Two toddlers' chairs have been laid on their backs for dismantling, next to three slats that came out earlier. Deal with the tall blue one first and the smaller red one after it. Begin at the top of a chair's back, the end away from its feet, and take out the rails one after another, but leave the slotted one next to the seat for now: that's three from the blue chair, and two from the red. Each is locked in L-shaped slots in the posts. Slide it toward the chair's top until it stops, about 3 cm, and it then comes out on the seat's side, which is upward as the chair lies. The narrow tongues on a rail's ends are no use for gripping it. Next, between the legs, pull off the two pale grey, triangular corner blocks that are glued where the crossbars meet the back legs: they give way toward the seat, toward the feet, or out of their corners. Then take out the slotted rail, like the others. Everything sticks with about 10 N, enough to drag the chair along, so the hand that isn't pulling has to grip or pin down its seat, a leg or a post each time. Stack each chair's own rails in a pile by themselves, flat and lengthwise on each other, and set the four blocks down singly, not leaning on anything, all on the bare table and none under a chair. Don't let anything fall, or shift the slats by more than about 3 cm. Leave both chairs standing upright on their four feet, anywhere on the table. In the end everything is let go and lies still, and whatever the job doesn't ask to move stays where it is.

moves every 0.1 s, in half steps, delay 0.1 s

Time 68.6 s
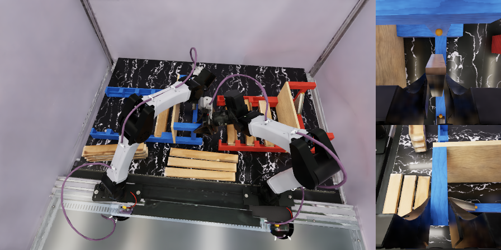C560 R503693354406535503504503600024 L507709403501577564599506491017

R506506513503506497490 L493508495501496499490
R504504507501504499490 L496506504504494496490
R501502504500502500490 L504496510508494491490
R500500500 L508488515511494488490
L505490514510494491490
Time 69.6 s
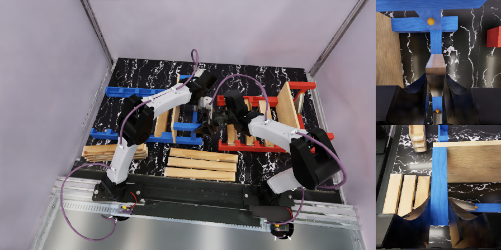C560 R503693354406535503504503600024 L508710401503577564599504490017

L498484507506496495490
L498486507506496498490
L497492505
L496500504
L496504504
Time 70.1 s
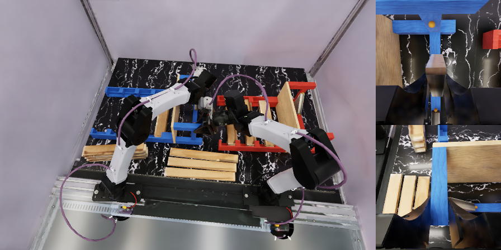C560 R503693354406534503504503600024 L509708401504575566600502492017

L494504502
L497504503
L499506501
L499506501
L500506500
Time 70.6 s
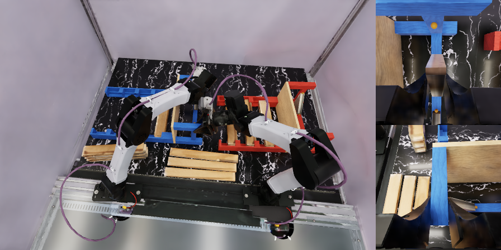C560 R503693354406534503504503600024 L508708402503575566600502493017

L500506500
L500506500
L500506500
L493472501
L487440501
L466400501499502499490
L448372501
L420366494497504497490
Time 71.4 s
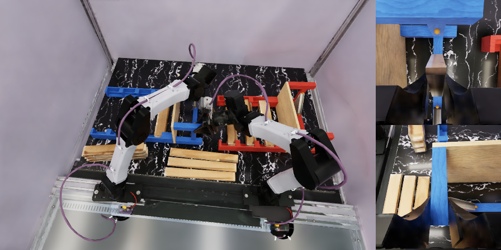C560 R503693354406534503504503600024 L507701403502575567600503494017

L406360490496508496490
L403388484495510497490
L406422485493512498490
L412454482492512500490
L416490481490514501490
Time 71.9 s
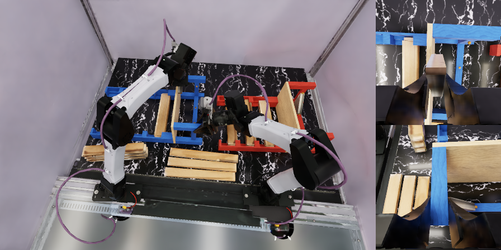C560 R504693354406534503505503600024 L488680405502573568600500496017

L415514479487514501490
L417522482489514499490
L451510493495512497490
L456506499499512496490
L455508500500514494490
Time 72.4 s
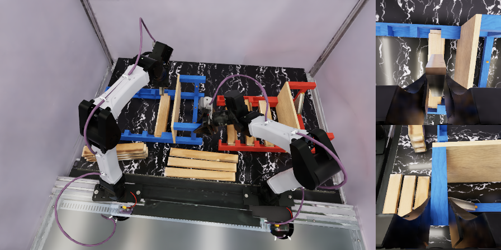C560 R503693354406534503505503600024 L469682403499578562600503497017

L438518496500514494490
L451512499500512494490
L452510503503512495490
L457512503505514493490
L443524500502514493490
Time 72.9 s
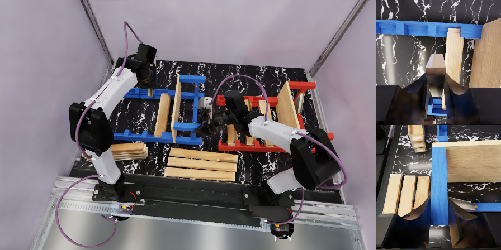C560 R503693354406534503505503600024 L456686403500579561600503496017

L455516500502512493490
L453514504503512495490
L459518505505514493490
L445526501503514495490
L459518502503512495490
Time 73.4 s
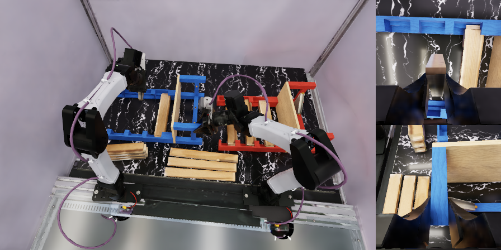C560 R504693354406534503505503600024 L444692403500581559600503496017

L456518504506512495490
L459520505507514493490
L448530501506514495490
L459522502506512495490
L457520503506514495490
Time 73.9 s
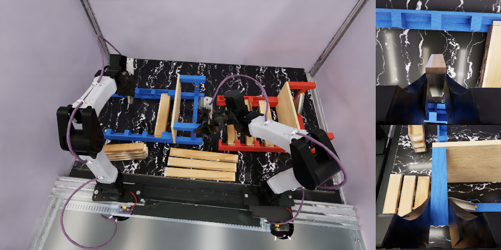C560 R504693354406534503505503600024 L430699403499581558600503497017

L460524506507516493490
L447532504507516493490
L460526503506512495490
L463532503506514495490
L466540506506516495490
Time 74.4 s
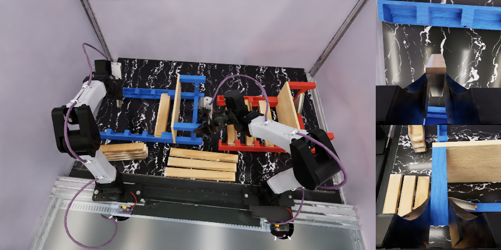C560 R504693354406534503505503600024 L416704402498581559600503498017

L456554504505516493490
L464548502502514493490
L474558504502514493490
L491560505503516495490
L494564505505516493490
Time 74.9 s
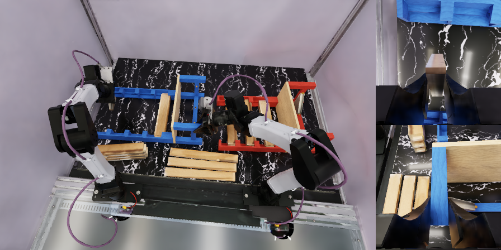C560 R504693354406534503505503600024 L406710402498580560600504498017

L497556505502514493490
L501548507505512493490
L511540509505512493490
L518540508505514493490
L518540505502512493490
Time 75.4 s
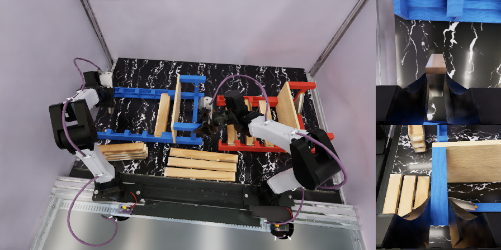C560 R504693354406534503505503600024 L403717402499580560600504496017

L518540502502512493490
L518538502500510492490
L518536502502510493490
L518536502500510492490
L518530500500510492490
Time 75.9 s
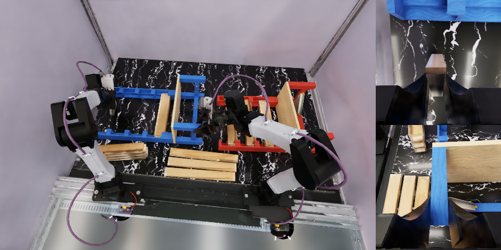C560 R504693354406534503505503600024 L403721403499580560600504495017

L518524500500510492490
L520520498500510492490
L519520497500510492490
L520520496500510492490
L520520496500510492490
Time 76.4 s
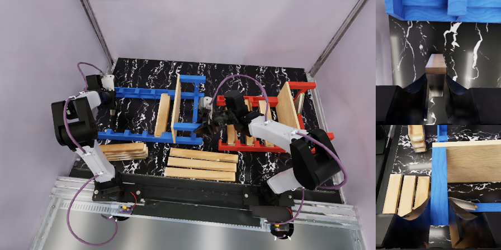C560 R504693354406534503505503600024 L403723403500579561600504495017

L517516498499510493490
L511510501500508494490
L505502503
L504502502
L504502502
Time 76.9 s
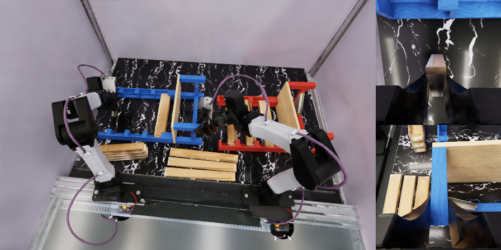C560 R504693354406534503505503600024 L405724402505579561600501491017

hold
hold
L503502500500500500529
L501502501500500500529
L501502499500498500527
L500500494
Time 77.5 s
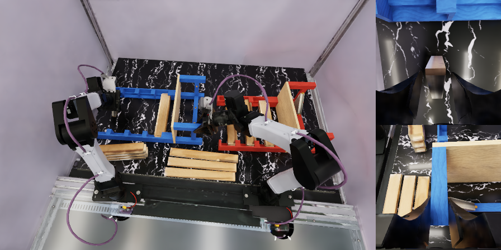C560 R504693354406534503505503600024 L406725403506579561599500490044

L500500494
L498498494
L498498494
L496456480
L495416467
L504372459494498502500
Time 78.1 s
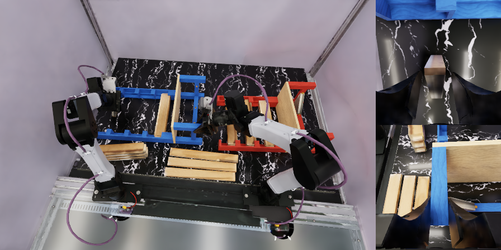C560 R504693354406534503505503600024 L406725402506580560600500490045

L512340460491498505500
L543344464486498505500
L573366456476498503500
L598412448470500500500
L598442445469498498500
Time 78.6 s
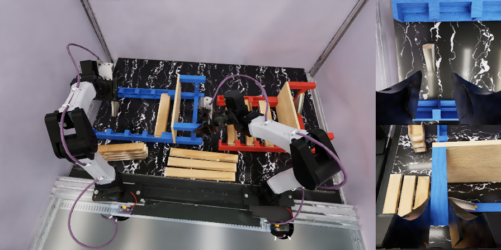C560 R504693354406534503505503600024 L413699398505581558599502489045

L581454447473494500500
L553460458480492502500
L556456469486492502500
L561458472489492502500
L574456475487494503500
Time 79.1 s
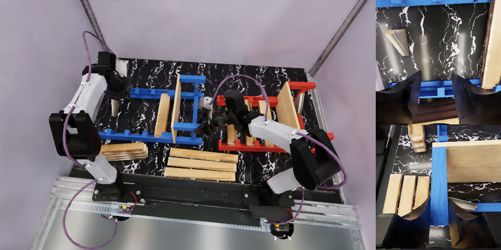C560 R504693354406534503505503600024 L429692392507588547599499488045

L562464480489494502500
L561470481489494502500
L561480478486492502500
L572480476484492503500
L562480480487494503500
